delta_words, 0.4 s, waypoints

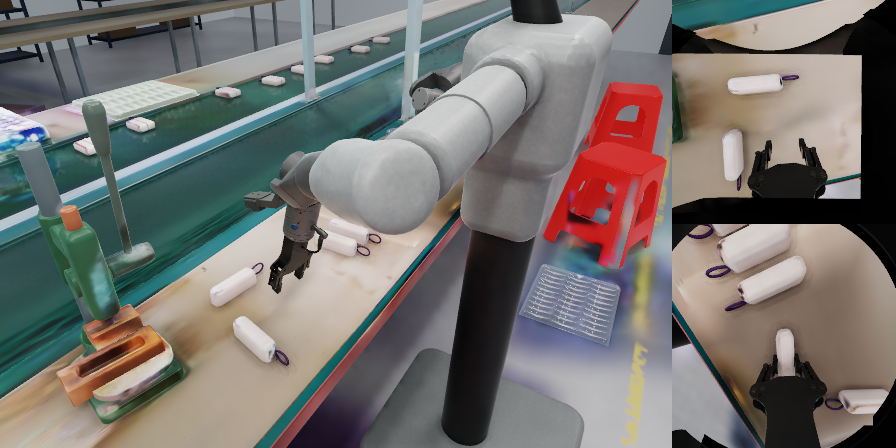R 178 613 1161, -23 96 -17, -60 0 80, 28. L -105 577 729, -21 96 20, 67 0 74, 51. Camera 640, -1 52 85, 100 2 0

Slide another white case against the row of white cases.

R left 19 near 16 cw 20 close 6 L left 31 near 62 cw 2 open 1
